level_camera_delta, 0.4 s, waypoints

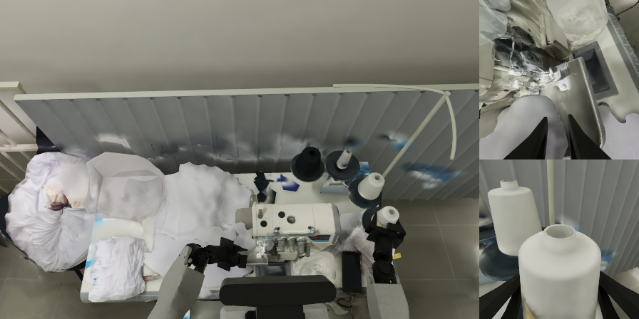R 509 1179 422, 33 15 93, 94 0 -33, 72. L -2 1229 313, 74 64 19, -14 42 -90, 21. Camera 1250, -1 87 49, 100 1 0

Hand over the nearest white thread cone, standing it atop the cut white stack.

R501432501503500499493 L499497503501499499520
